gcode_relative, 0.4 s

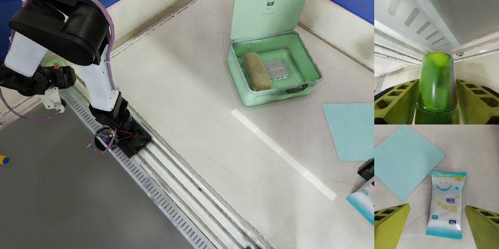R 377 -333 71, 59 -3 -80, -5 -100 -1, 92. L -41 572 53, 45 54 -71, -78 63 -2, 55. Camera -89 -55 692, 31 30 -90, 71 -70 1

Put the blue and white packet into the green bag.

T1 G91 G1 X-7.9 Y-6.3 Z-2.6 A-0.2 B-0.4 C-1.2 S92.9
T2 G91 G1 X0.4 Y-0.2 Z-0.2 A0.0 B0.0 C0.0 S50.8
